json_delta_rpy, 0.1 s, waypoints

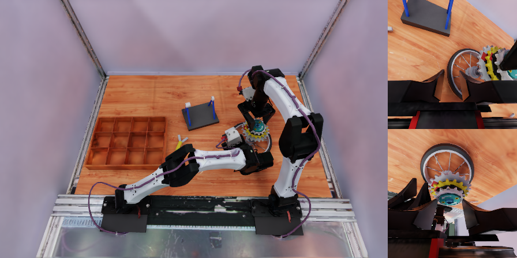R 322 -242 139, -1 2 -100, 47 -88 -2, 69. L 262 -145 63, 89 21 -41, 36 -88 32, 43. Camera -181 8 936, 51 3 -86, 2 -100 -2

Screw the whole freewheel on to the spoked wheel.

{"right": {"position": {"x": 0.8, "y": -24.5, "z": 5.0}, "rotation": {"roll": 0.7, "pitch": 2.1, "yaw": 10.4}, "grip": 0.32}, "left": {"position": {"x": 11.7, "y": 3.3, "z": 6.5}, "rotation": {"roll": 0.4, "pitch": -1.7, "yaw": 0.9}, "grip": 0.47}}
